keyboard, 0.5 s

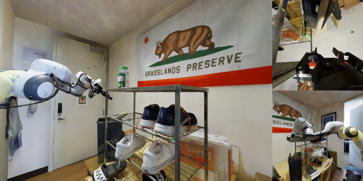R -241 51 1027, 70 58 42, -47 -7 88, 70. Camera 594, 0 -3 100, 100 -2 0

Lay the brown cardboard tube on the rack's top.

> d21 f55 w3 i3 e6 l2
